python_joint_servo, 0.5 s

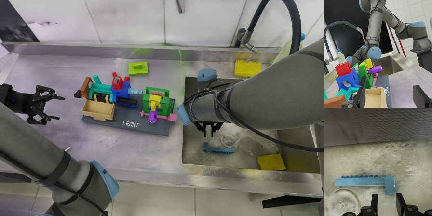R joints -57 -134 -106 -56 96 -149, 441 -141 109, -45 -14 -88, -3 99 -14, 29. L joints -32 -125 -97 -135 61 194, 383 425 403, -7 -100 -2, -96 7 -27, 67. Camera 73 10 1020, 47 8 -88, 9 -100 -4
right.servo_j([-0.995, -2.345, -1.858, -0.971, 1.678, -2.593])
right.gripper.move(0.029)
left.servo_j([-0.557, -2.183, -1.698, -2.361, 1.065, 3.392])
left.gripper.move(0.067)

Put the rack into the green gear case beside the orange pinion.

right.servo_j([-1.079, -2.468, -1.820, -0.870, 1.804, -2.715])
left.gripper.move(0.066)
